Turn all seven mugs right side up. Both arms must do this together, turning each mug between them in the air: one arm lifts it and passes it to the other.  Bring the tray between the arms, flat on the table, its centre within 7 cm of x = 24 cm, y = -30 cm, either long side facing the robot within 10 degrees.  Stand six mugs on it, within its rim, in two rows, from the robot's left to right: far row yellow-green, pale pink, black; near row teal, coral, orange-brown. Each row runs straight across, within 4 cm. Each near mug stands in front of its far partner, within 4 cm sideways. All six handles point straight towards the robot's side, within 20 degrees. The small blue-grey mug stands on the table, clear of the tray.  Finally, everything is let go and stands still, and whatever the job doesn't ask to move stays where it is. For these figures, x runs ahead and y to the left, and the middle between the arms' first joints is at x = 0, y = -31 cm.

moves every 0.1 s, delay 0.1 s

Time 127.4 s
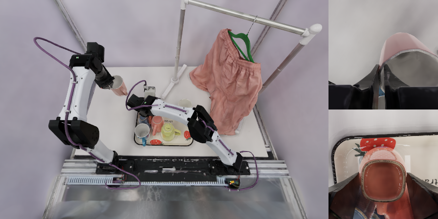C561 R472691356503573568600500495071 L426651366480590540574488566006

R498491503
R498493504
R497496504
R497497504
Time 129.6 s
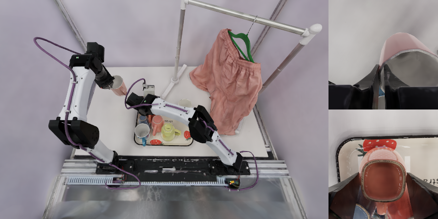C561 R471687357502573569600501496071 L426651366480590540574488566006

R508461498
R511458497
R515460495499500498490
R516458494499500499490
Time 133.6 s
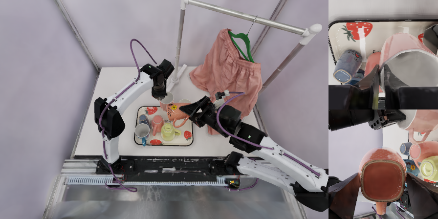C561 R520636325439525575540592501071 L488675362500595532600499504006

R486478492505490525490 L503523497
R487479492506490527490 L503519498
R489485491506490527490 L501521496
R491484491505491522490 L499516493
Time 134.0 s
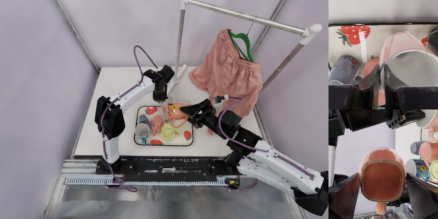C561 R519638325435515575525597502071 L489682363501595532600498503006

R490478490506490521490 L499513493
R491473490507491521490 L499512493
R493478490507491520490 L498513492
R494481489506491516490 L497514491498501502495
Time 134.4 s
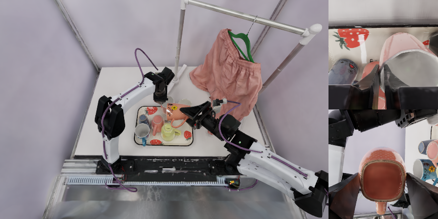C561 R519640325433507574513599502071 L489685363501595533600498503006

R494479489506491513490 L497514491498501502495
R494477489506492511490 L497514491
R494478489506492509490 L497513491498501502495
R494482489505492508490 L497510491498501502495
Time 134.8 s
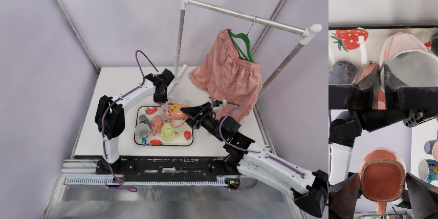C561 R519639325433503574507600503071 L489688363501595533600498503006

R494483489505492507490 L497507491498501502495
R495485490505493507490 L497507491498501502495
R496488492504494505490 L496507490497501502495
R497491495503496504490 L496505491497501502495
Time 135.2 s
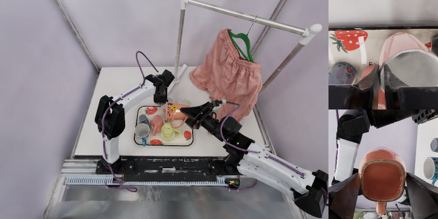C561 R519637324430498571503600505071 L489689363501595532600498503006

R499493497502498502490 L497502494
R500497499 L498499496
L498499497
R500502501 L498498497
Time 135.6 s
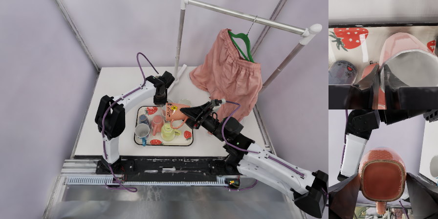C561 R518635323428494569499600508071 L489690362500595531600499503006

R500502501 L498499497
R500502501 L498499497
R500502501 L498498497
R500502501 L498499497
R500502501 L499499498
R500502501
R500502501
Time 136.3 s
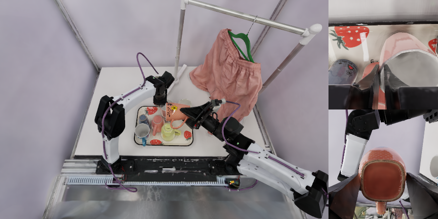C561 R518635323428494569499600508071 L488690361500595530600499502006

R500502501
R500502501
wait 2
L500499500501500500519
L500499501501500500519
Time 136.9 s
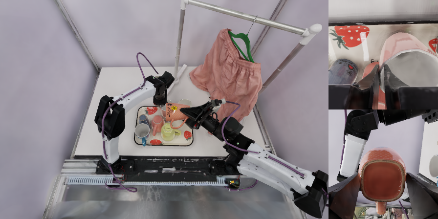C561 R518635323428495569500600508071 L488690361500595530600499502006

L500499501501500500517
L500503501
L499506501
L499507501
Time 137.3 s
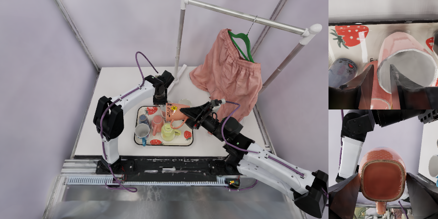C561 R518635323428495569500600507071 L489688361501595532600498502023

L499507501
L499495501
L499482501
L499467499499500500500
L499456499499500498500
L497466496
L494478489496500494500
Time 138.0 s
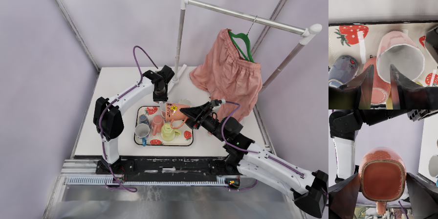C561 R518635323428495569500600507071 L490679362503594533600496502023

L491487484496500489500
L489486479496500482500
L488481479498500475500
L492477483500500470500
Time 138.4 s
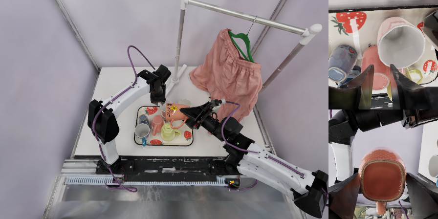C561 R518635323428495569500600507071 L487676355510596528599489502023

L497477485501500468500
L501479485501502467537
L503480485500502467537
L503479484500502466526
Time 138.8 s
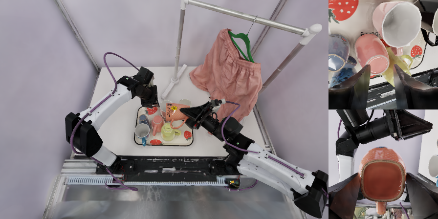C561 R518635323428495569500600507071 L483672348534590527593463504046

L503477484500502466500
L504476483500503465500
L503474483500503465500
L503474482500503465500
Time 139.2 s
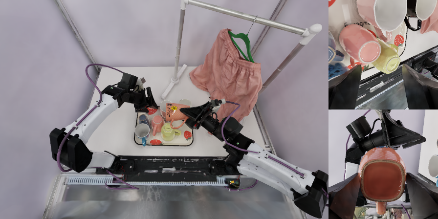C561 R518635323428495569500600507071 L481668342557577527579439505060

L502473481500503465500
L502472480500503465500
L501471480500503464500
L500470480500504464500
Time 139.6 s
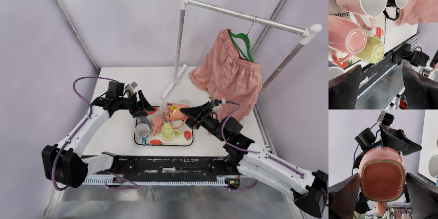C561 R518635323428495569500600507071 L479664336576559527559420507060

L498470479500504464500
L497469479500505465500
L496468478501505466500
L496469480501506469500
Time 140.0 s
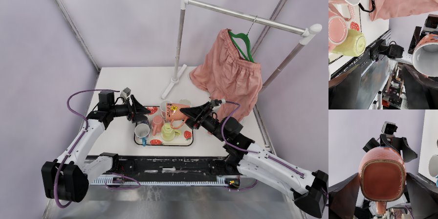C561 R518635323428495569500600507071 L478659330590534529532406510060

L496470481502506472500
L496472484502506477500
L495475486502505480500
L499477489503506485500
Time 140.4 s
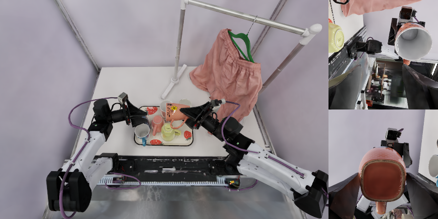C561 R518635323428495569500600507071 L478654325595511528508401511060

L503481491503506488500
L516484495503508492500
L524489497502509495500
L529495499500509497500
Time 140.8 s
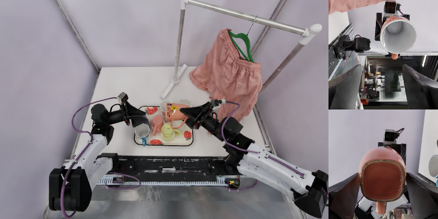C561 R518635323428495569500600507071 L479650322597499523497400508060

L525495504501505498500
L516492508503501498500
L513488509505500498500
L511487510505500498500
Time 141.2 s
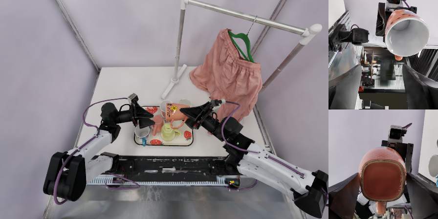C561 R518635323428495569500600507071 L487652321599500514498401513060

L512489509504500499500
L511491508503501499500
L510491507503501499500
L510493508503501499500
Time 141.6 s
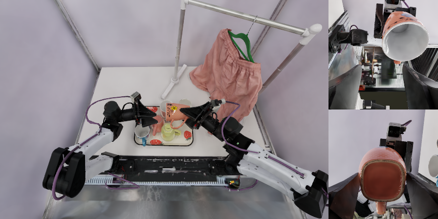C561 R518635323428495569500600507071 L490651321599499512498401512060

L510493507503501499500
L508492507504500498500
L505491506504499498500
L502491506505499498500
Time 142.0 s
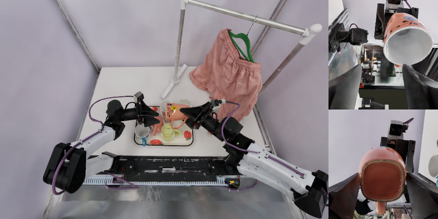C561 R518635323428495569500600507071 L492651322599500510498401513060

L501491506504499498500
L501491505504499499500
L501492505503500499500
L501493505
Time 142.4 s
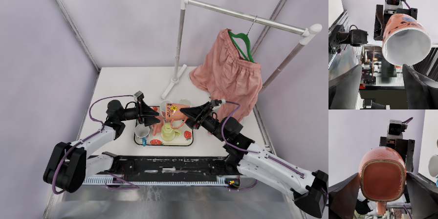C561 R518635323428495569500600507071 L493650322599499511498401511060

L501496503
hold
hold
hold
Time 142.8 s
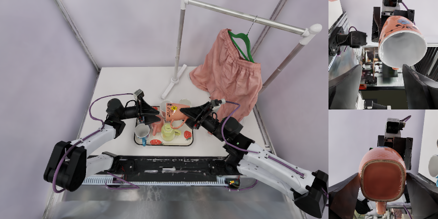C561 R518635323428495569500600507071 L493649323599498511497400509060

L509501502503500499500
L518503504505500499500
L518503504504500499500
L518500504504499500500
L516497504505498499500
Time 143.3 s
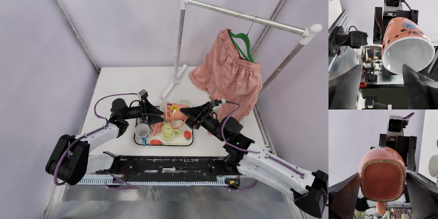C561 R518635323428495569500600507071 L497651324600498509497400509060

L517497503504498500500
L516501503503498500500
L513502503502498500500
L509502504502498500500
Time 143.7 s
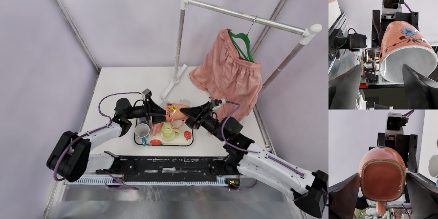C561 R518635323428495569500600507071 L502650324600497509497400507060

L508501503502498500500
L508499502503498500500
L509499501503499500500
L510500502503499500500
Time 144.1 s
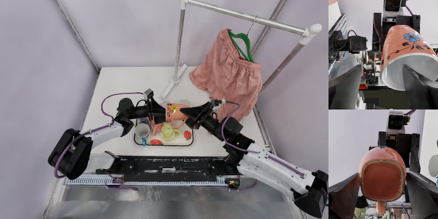C561 R518635323428495569500600507071 L505650324600497509497400508060

L507501502
L504501502
L501500501503499500500
L500500501503499500500
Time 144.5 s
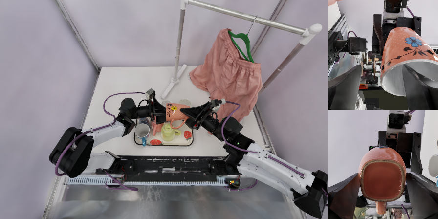C561 R518635323428495569500600507071 L507650324600498510497400508060

L500500501503499500460
L500500501503499500460
L500500500502499500460
L500500500502500500478
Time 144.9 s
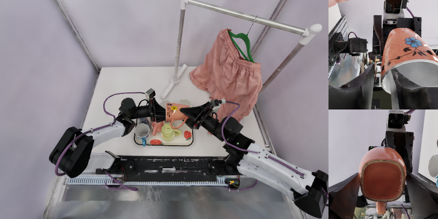C561 R518636323428495569500600507071 L507650325599497510497400506020

L500500500500500500483
R500497499 L500501499498500501491
R500497499 L500501499496500501491
R500497499 L500501499496500501491
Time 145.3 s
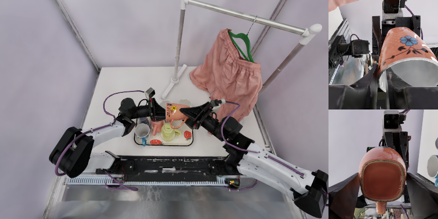C561 R518636323428496569501600507071 L507650325599497511496400501010

R500497499 L500501499496500501492
R500497499 L500501499496500501492
R500497499 L500501499496500500492
R500497499 L500501500496500500492
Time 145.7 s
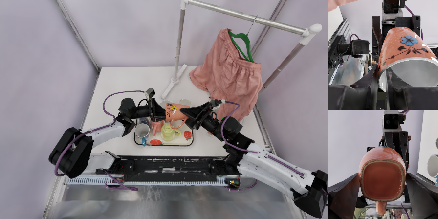C561 R518636323428496569501600506071 L507650325599497511497400501010

R500497499 L500501500497501500492
R500497499 L500501500497501500492
R500498499 L500501500497501500492
R500497499 L500501500497501500492
R500498499 L500501500497500500492
R500498499
R500498499
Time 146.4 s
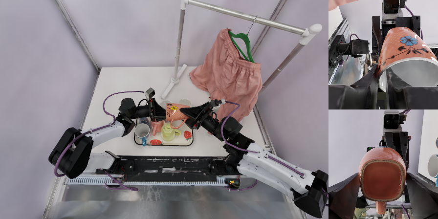C561 R518636323428496569500600506071 L507650325599497511497400502010

hold
hold
hold
hold
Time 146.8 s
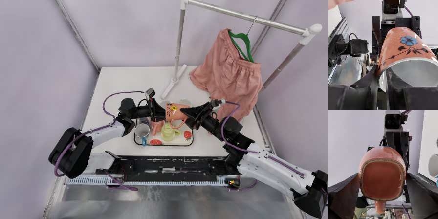C561 R518636323428496569500600506070 L507650325599497511497400504009

hold
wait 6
R500499500501500500514
R500499500501500500510
R500499500500500500509
